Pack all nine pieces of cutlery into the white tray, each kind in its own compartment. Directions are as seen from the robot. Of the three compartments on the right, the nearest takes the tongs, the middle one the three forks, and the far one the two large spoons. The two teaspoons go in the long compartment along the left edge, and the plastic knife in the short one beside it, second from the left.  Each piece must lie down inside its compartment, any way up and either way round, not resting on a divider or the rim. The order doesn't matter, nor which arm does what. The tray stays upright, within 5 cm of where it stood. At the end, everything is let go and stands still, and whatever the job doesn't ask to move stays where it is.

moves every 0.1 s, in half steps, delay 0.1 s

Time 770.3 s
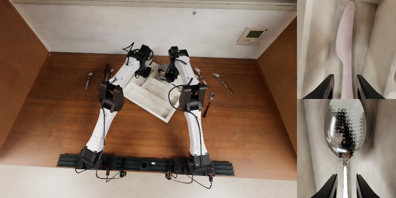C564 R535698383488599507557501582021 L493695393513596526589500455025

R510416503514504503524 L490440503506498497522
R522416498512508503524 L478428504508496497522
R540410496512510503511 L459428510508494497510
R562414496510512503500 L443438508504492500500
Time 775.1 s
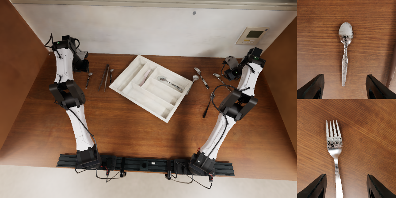C564 R627687383500590544589480541044 L398683393497598519599505490047

R505502489 L496540496494502497500
R507492493 L497536492492502497500
R506488495 L499526494494502499500
R504484500 L502512498
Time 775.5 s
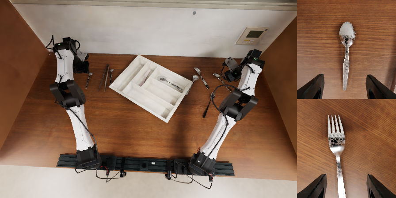C564 R627690382499591542589482541044 L397687393498599517599504489047

R502484500
R502482502 L502496502
R500482502 L502496502
R500482502 L502496502
R500482502 L502496502
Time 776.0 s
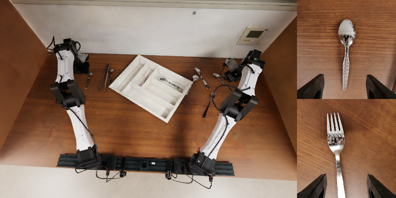C564 R627690382500591542589481541044 L397688392498599516599504488047

R500486502 L502496502
R500490502 L502496502
R500494504 L500496502
R500494502 L500496502
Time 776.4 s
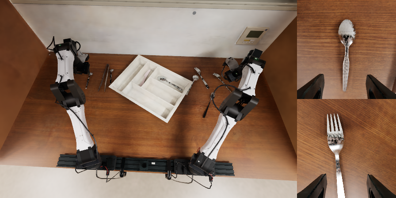C564 R627689382500591542589481541044 L397688392498599516599504488047

R500494502 L500496502
R500496502 L500496502
L500496500
L498496500
L500496500
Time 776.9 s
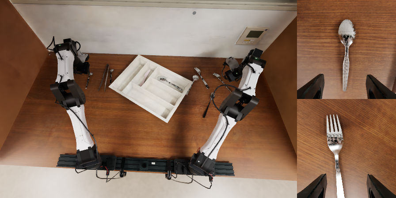C564 R627688382500591542589481541044 L397688392498599516599504488047

L500496500
R500530500494496501500 L500524500496504498500
R498554498490492501500 L498548498492508497500
R498576496486492501500 L500560498490508497500
R493616489481492506500 L501566494488508497500
R491628487477494508500 L501556494490506497500
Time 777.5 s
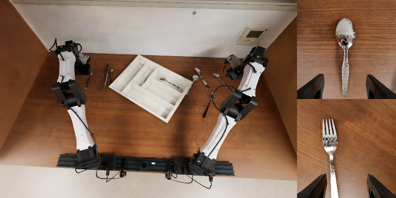C564 R628685383502590544587477543044 L397694392499599513599503486047

R488622485479496508500 L500546498494506497500
R489614487481496508500 L500542498494504499500
R487598487483496508500 L500534498496504498500
R485594488483496510500 L500530498
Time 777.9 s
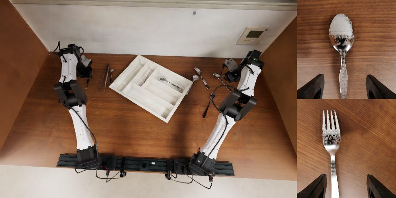C564 R629691382502591541587478545044 L397699392500600510599502483047

R485600488483498510500 L500530496494502499500
R485602488485498510500 L501530492492502497500
R485596488487498507500 L500528496
R482594482485498510500 L500528496
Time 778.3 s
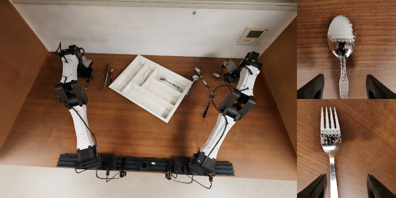C564 R629696383501591540587479545044 L397702392500600509598501483047

R482570484487498507500 L500520496
R485552490491498507500 L501516492
R485550490491498507500 L501510494
R485548490491498507500 L501510494
